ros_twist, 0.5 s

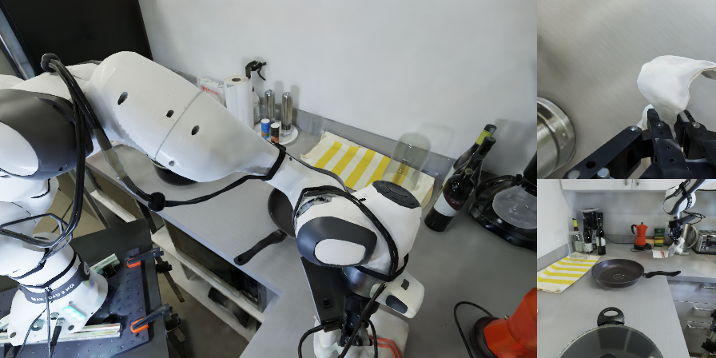R 537 -402 162, -19 -18 -96, 31 92 -23, 7. Camera 318 -521 770, 31 68 -67, 91 -42 0

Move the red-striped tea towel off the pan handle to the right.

twist: {linear: {x: -0.001, y: -0.009, z: -0.022}, angular: {x: 0.00, y: 0.00, z: 0.00}}
gripper: {position: 0.000}
